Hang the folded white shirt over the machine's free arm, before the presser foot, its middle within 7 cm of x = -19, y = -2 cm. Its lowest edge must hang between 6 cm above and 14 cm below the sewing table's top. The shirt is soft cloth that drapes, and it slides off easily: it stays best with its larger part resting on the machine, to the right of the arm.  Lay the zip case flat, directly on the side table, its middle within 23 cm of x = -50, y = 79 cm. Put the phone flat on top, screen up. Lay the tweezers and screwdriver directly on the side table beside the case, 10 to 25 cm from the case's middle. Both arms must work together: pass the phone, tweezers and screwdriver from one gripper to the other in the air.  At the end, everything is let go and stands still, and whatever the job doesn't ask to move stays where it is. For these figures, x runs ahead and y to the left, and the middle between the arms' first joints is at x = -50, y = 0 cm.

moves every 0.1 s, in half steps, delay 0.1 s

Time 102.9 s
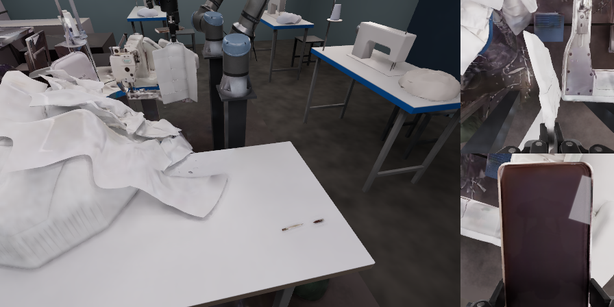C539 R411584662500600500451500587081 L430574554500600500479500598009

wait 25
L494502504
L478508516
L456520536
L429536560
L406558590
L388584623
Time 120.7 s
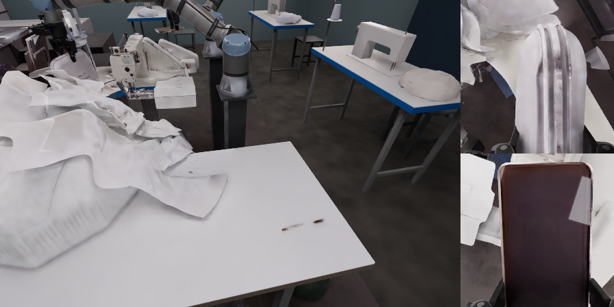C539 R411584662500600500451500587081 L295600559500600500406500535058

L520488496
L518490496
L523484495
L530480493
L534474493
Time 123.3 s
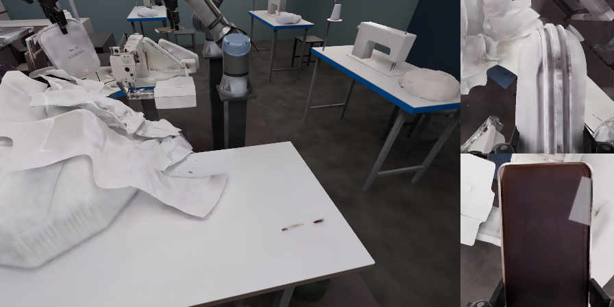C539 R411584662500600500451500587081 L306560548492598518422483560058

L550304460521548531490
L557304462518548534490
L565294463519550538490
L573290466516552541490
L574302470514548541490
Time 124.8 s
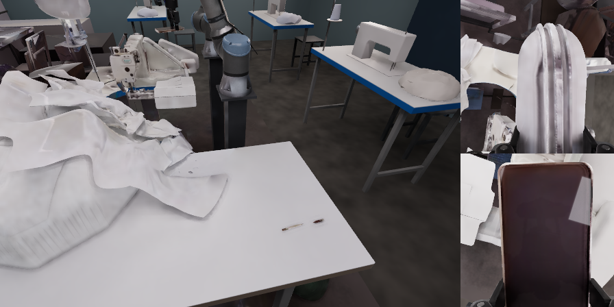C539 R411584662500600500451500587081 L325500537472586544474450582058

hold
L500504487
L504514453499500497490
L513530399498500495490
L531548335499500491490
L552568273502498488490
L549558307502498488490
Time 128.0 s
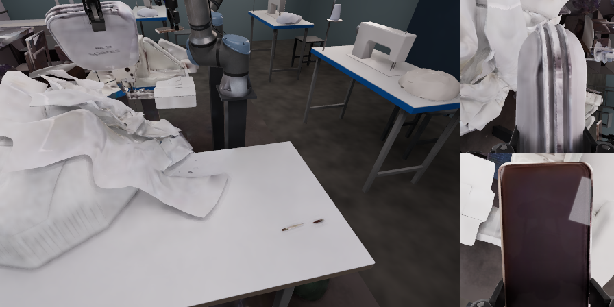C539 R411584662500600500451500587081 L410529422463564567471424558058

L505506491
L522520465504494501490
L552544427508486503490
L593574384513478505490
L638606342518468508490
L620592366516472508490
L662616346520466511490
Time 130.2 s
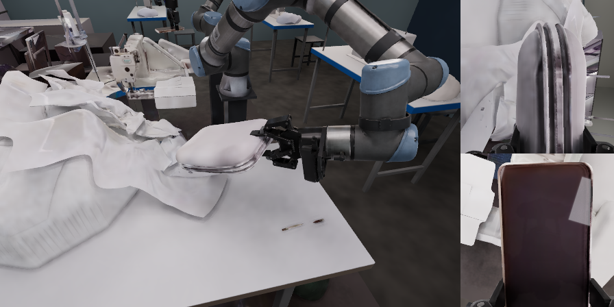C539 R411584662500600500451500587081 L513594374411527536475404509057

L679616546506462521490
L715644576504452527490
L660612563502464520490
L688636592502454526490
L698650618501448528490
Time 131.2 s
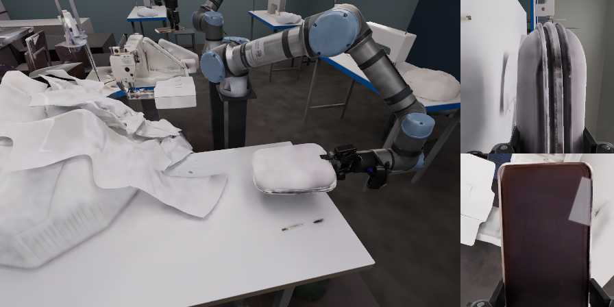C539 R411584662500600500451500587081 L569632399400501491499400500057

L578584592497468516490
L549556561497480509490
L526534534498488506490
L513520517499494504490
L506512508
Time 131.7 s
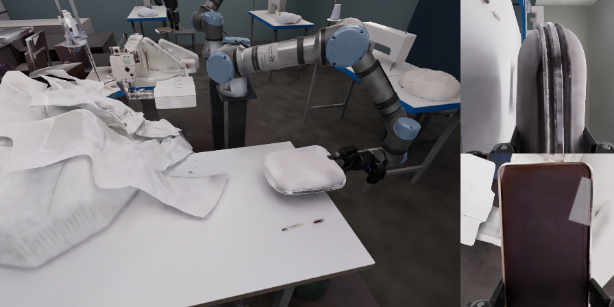C539 R411584662500600500451500587081 L581643412403493476506400502057

L503508503
L499506502
L500504500
hold
hold
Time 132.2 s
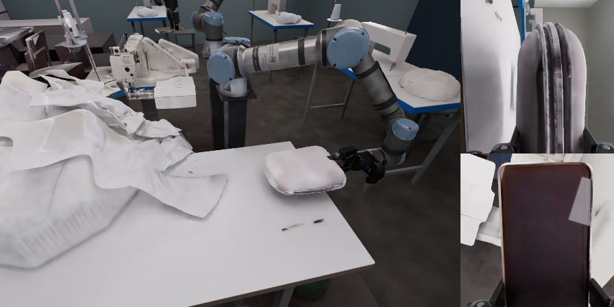C539 R411584662500600500451500587081 L581644412404493475507400502057

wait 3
L500512500
L500524500
L500534500
L500542500
L500546500
L500544500
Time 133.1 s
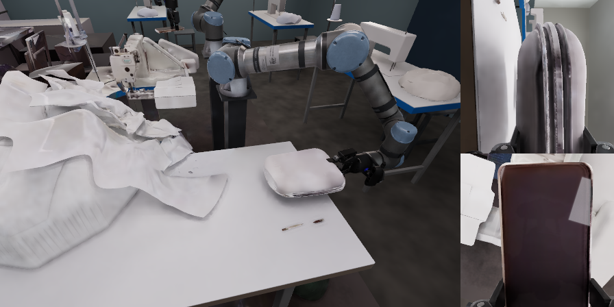C539 R411584662500600500451500587081 L581648412404492475507400502057

L500538500
L500534500
L500526500
L500520500
L500514500500500500531
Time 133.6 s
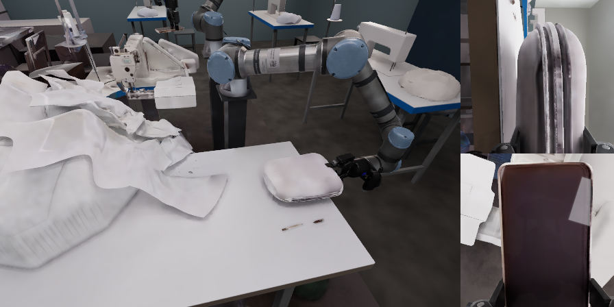C539 R411584662500600500451500587081 L582653412404492475507400502057

L500508500500500500531
L502504501500500500531
L502502501501500498531
L509502503501500498524
L517502506501500498509
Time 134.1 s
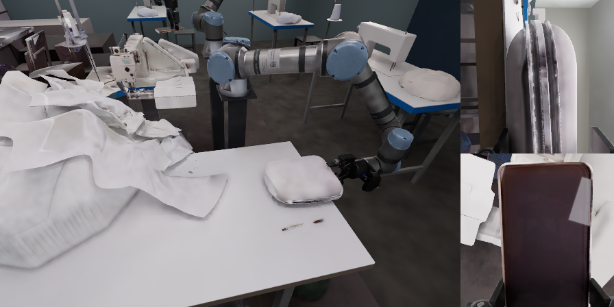C539 R411584662500600500451500587081 L582654412404493475507400502083

L527502507
L537500510
L540500512
L542500512
L544498513
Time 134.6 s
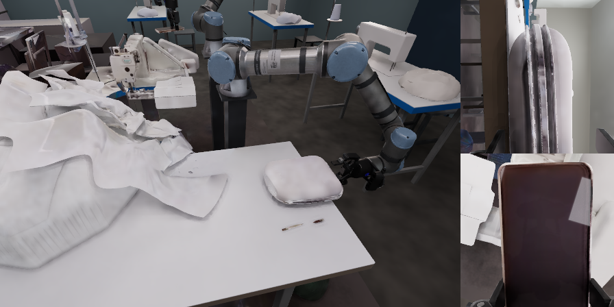C539 R411584662500600500451500587081 L586654413404493474506400502088

L546496514
L546494514
L544492513
L533482509
L523472508
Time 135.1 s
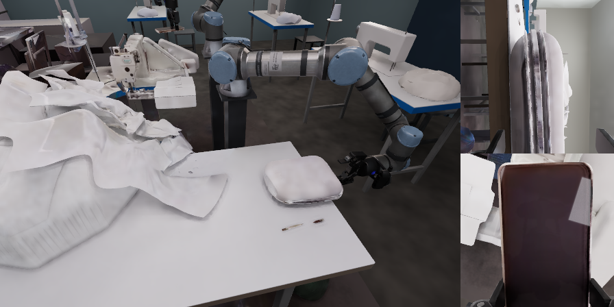C539 R411584662500600500451500587081 L592654415404493474506400502088

L513462505
L508462503
L498456499
L488458498
L482458496
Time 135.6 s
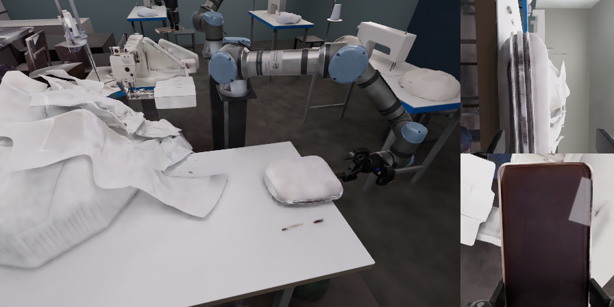C539 R411584662500600500451500587081 L594649416404493474507400502088

L480464495
L473474493
L467482491
L474488491
L470492490
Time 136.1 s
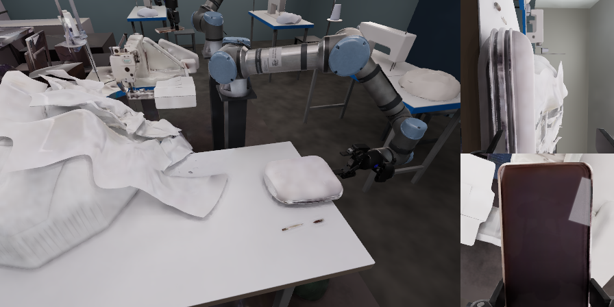C539 R411584662500600500451500587081 L591645415404493474507400502088

L465494490
L473496493
L467496491
L465496490
L463496490
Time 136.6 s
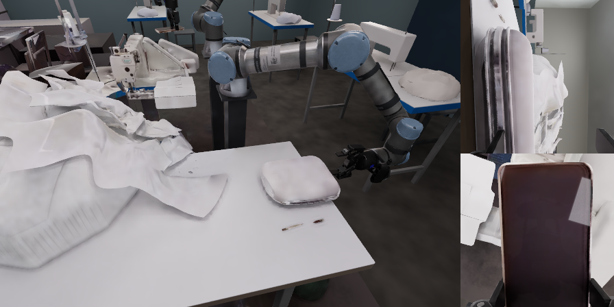C539 R411584662500600500451500587081 L586645414404493474507400501088

L460496488
L458498488
L460498488
L458498488
L458496488
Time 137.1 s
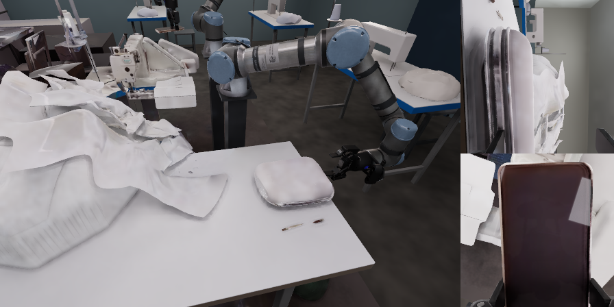C539 R411584662500600500451500587081 L580645412404493474507400501088

L467496491
L479494493
L491492497
L504484499
L514474503
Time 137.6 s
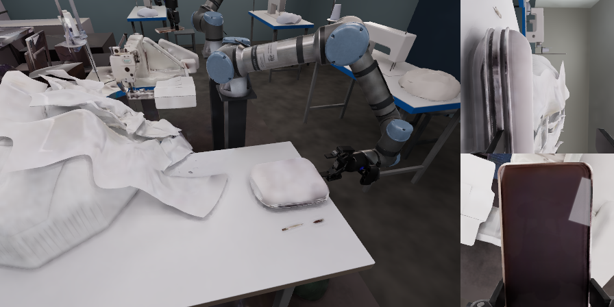C539 R411584662500600500451500587081 L576644411404493474507400501088

L520470505
L523462506
L523458506
L523454506
L521452505
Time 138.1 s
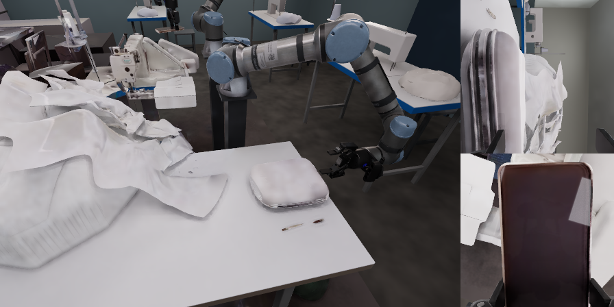C539 R411584662500600500451500587081 L578640411404493474507400502088

L521450505
L521450505
L521450505
L518458504
L513470505
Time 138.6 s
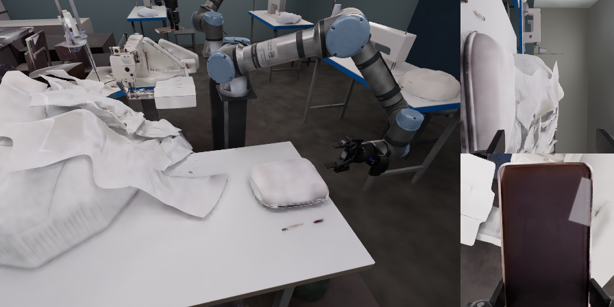C539 R411584662500600500451500587081 L581634412404493474507400502088

L509480503
L506488502
L504492501
L502494501
L502494501
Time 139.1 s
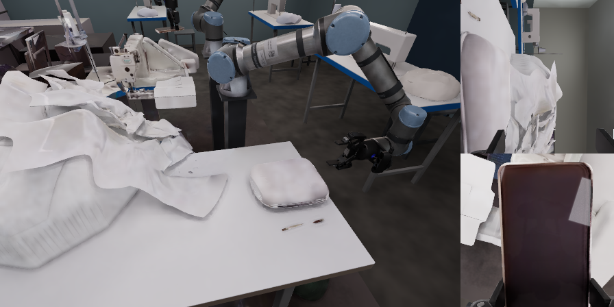C539 R411584662500600500451500587081 L582631412404493474507400502088

L502496501
hold
hold
R492492487499496502490
R469470443495482502490
R436440377489462507490
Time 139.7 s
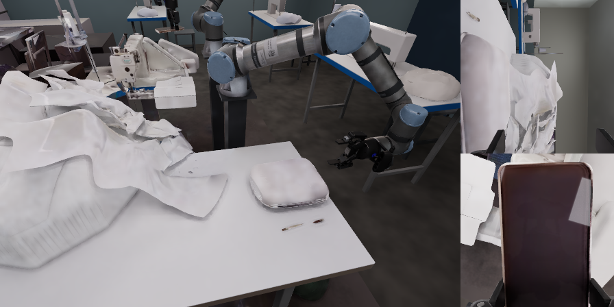C539 R411584662500600500451500587081 L582630413404493475506400502088

R407406291480438510490
R419418312482446509490
R411400239477428511490
R436426297482446509490
R439412215477428511490
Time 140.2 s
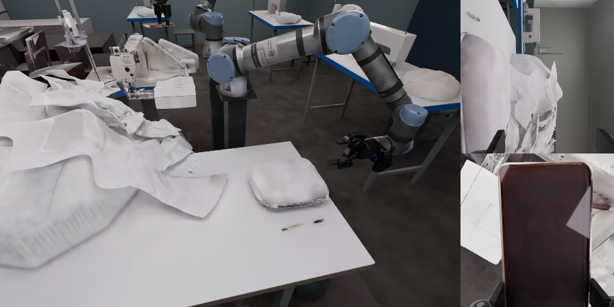C539 R400573637497600491430504571081 L582630413404493475506400502088

R459434275482444509490
R471422188475424512490
R485442254480442510490
R507436175473424512490
R514454247480442508490
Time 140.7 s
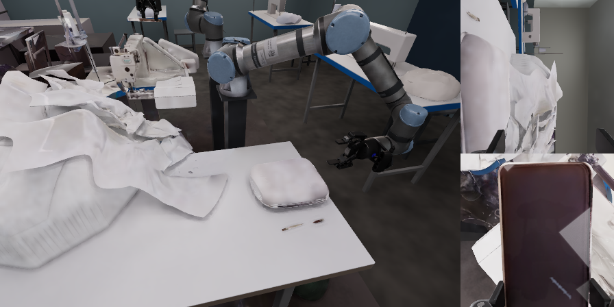C539 R393562597497598479410506543081 L582630413404493475506400502088

R544452179473426510490
R542466254480444508490
R575468206476432509490
R563480278483448507490
R589484251478442507490
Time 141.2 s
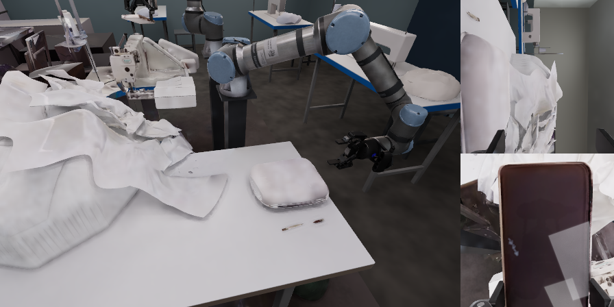C539 R398555555501595468401505510081 L582630413404493475506400502088

R601490260478444507490
R583492313483456507490
R574496350485464506490
R549498407490478503490
R529498445495486502490
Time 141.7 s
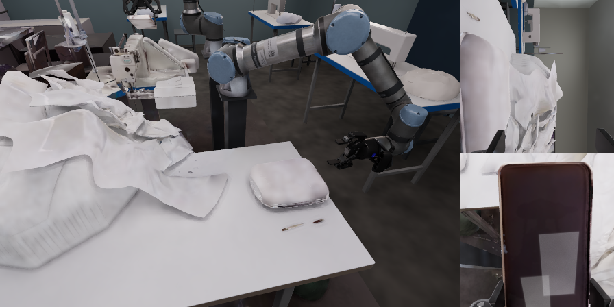C539 R410554524507591460401501484081 L582631413404493475506400502088

R517500470497494501490
R508498484
R505500491
R502498494
hold
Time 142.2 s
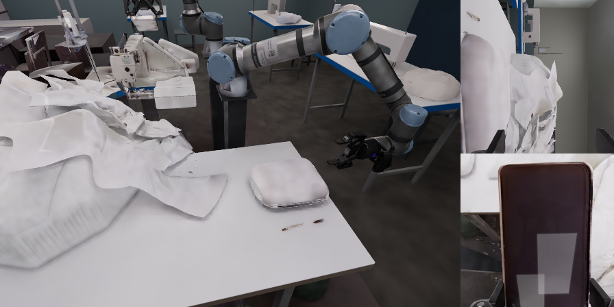C539 R413554519508591459402500480081 L582631413404493475506400502088

hold
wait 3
L496494494498502499500
L481482483495508496500
L455460464491516490500
L423434440482526483500
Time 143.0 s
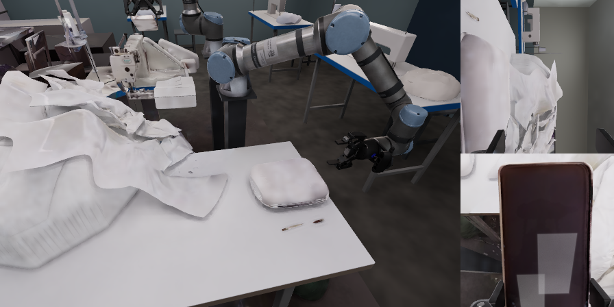C539 R413553518508591459402500480081 L581630412403493475506400502088

L384404420474536478500
L341380403465548473500
L297356395456558468500
L331382419464548475500
L296366424458556475500
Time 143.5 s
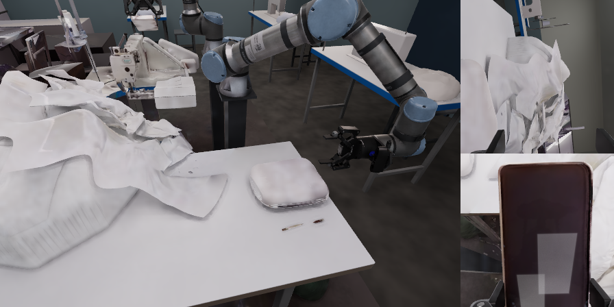C539 R413553518508591459402500480081 L563616400400503495496401516088

L258352434450564474500
L300380453458552479500
L256360465450564479500
L316396482463548485500
L266372498452562486500
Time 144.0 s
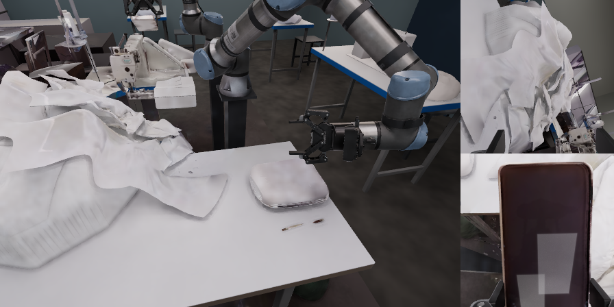C539 R413553519508591459402500480081 L531597390404517522493409540088

L318402506463548490500
L264378529451562490500
L317406528462548493500
L264382561449564493500
L319408554461550497500
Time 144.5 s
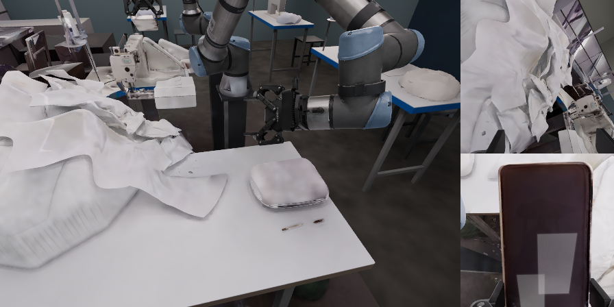C539 R413553519508591459402500480081 L500580391415530543502420560088

L270386593448568497500
L323412579460552499500
L281392622449568502500
L335418600461554504500
L302400648451570507500
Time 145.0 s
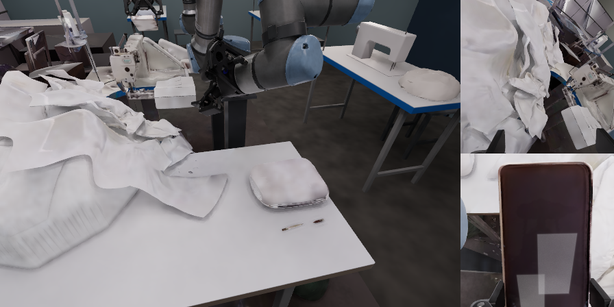C539 R413553519508591459402500480081 L469565402431543558522436573088

L352424618462554506500
L326410669452570509500
L315402714446582515500
L353420682456568512500
L354416717452578517500
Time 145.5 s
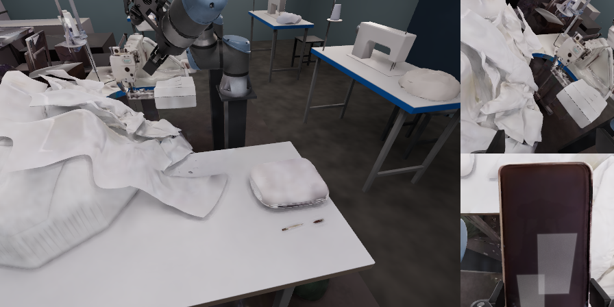C539 R413553519508591459402500480081 L442552425451556567550455574088

L402440663464556513500
L404438695461566516500
L414436720457572521500
L423436744456580525500
L445450697466564520500
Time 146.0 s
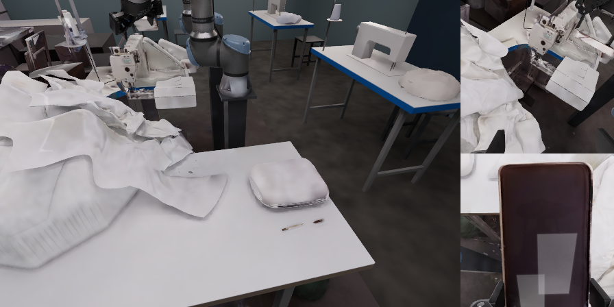C539 R413553519508591459402500480081 L424541454470568567577476559088

L461456694468562521500
L477462678470558519500
L489468669472556520500
L496474649475548517500
L502480613483538513500
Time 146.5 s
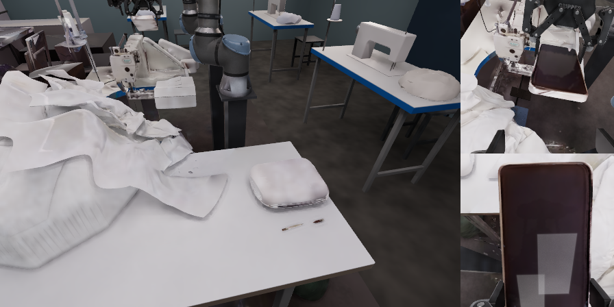C539 R413553519508591459402500480081 L418534483484576562594493532088

L503488573489524509500
L502492543494514506500
L503496522497508503500
L502498511
L502500505
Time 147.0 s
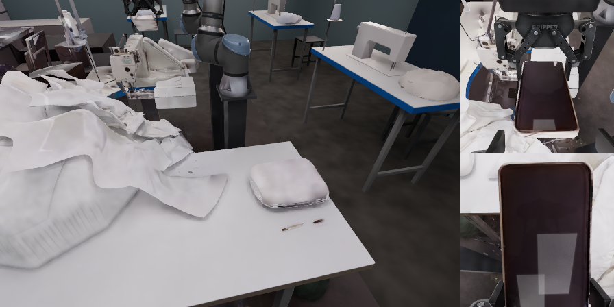C539 R413553519508591459402500480081 L418532494488579560598500520088

L501500503
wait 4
L494526519
L484574554499500502500
L480598571499502504500
L481586563
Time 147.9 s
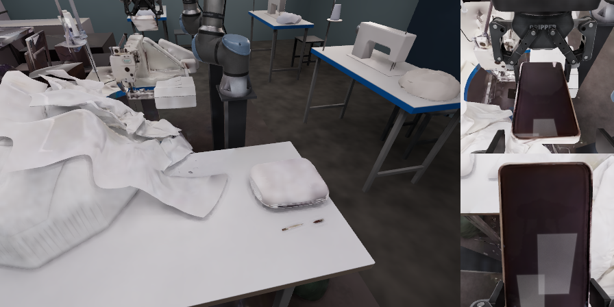C539 R413553519508591459402500480081 L417535497488580559598500519088

L486562546
L493536527
L495518513
L498508506
L497504501
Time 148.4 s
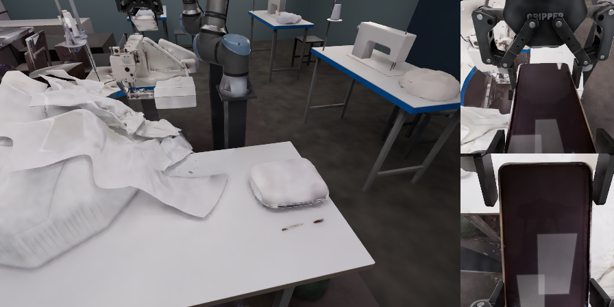C539 R413553519508591459402500480081 L416544504488580559598501518088

hold
hold
L500500500500498500460
L500500500500498500460
L499500502500500500460
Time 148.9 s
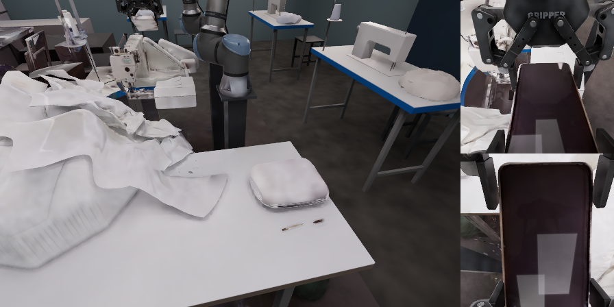C539 R413553519508591459402500480081 L415545504488580559598502518088

L499502502
L499502502500500500460
L500502500500500500460
L502502501500500500460
hold
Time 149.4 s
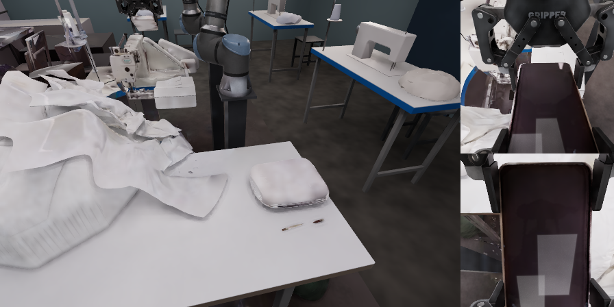C539 R413553519508591459402500480081 L415545504487580559598502519081

R500500500500500500514
R499498502500500500506
R499498502500500500506
R499496502500500500506
R498490506500500500505
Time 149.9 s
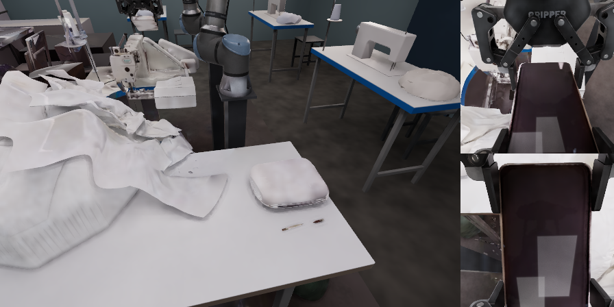C539 R413553519508591459402500480084 L415545504487580559598502519081

R499484508
R497476516
R497470522
R495466526
R494464530
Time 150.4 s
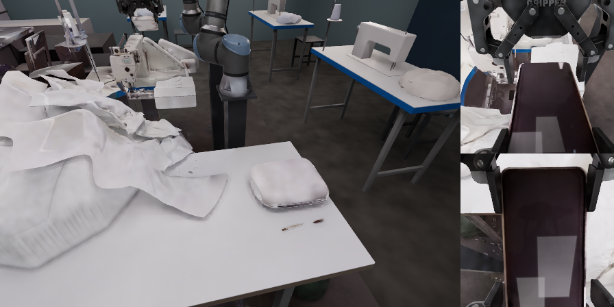C539 R413551520508591459402500480087 L415545505487580559598502519081

R495468526
R495478520
R498486512
R497494508
R499496504
